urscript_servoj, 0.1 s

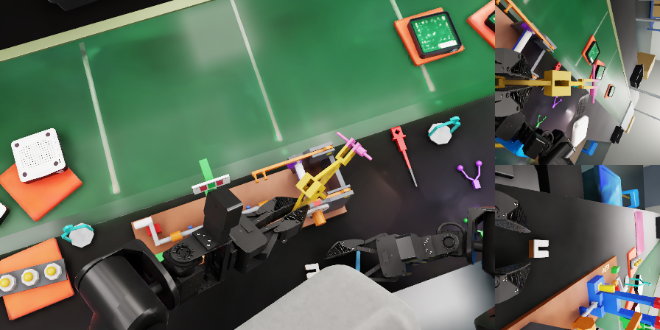R joints -23 -71 89 -92 -26 -34 18, 202 -164 23, 16 85 -51, 98 -18 0, 42. L joints -11 26 -28 -139 56 68 -2, 305 -111 262, 22 -87 -43, -87 -38 31, 8. Camera 153 38 1142, 28 -9 -96, -32 -95 0
servoj([-0.4034, -1.2314, 1.5450, -1.6006, -0.4586, -0.5967, 0.3145]) # right
rq_move(139) # right
servoj([-0.1953, 0.4527, -0.4801, -2.4329, 0.9760, 1.1953, -0.0296]) # left
rq_move(233) # left

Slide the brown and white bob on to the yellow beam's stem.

servoj([-0.4067, -1.2244, 1.5431, -1.6076, -0.4572, -0.5775, 0.3103]) # right
rq_move(133) # right
rq_move(255) # left
